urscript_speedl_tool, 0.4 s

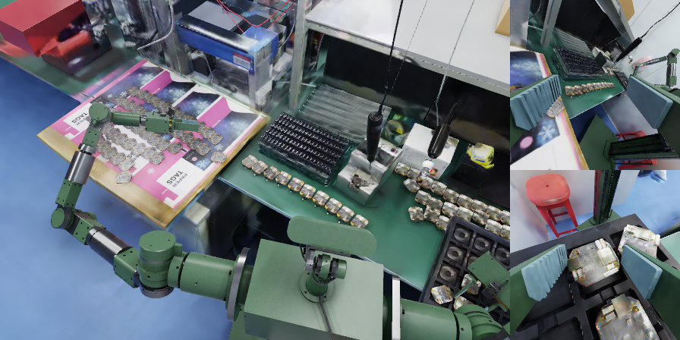R 619 1068 299, -57 75 -35, -57 -5 82, 64. L -209 871 828, 96 25 10, 24 -60 -77, 80. Camera 1119, 0 80 59, 100 0 0

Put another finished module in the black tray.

speedl(in_tool([-0.005, 0.132, -0.087, -0.11, 0.03, 0.10]), a=5) # right
rq_move(65) # right
speedl(in_tool([0.000, 0.000, 0.000, 0.00, 0.00, 0.00]), a=5) # left
rq_move(17) # left
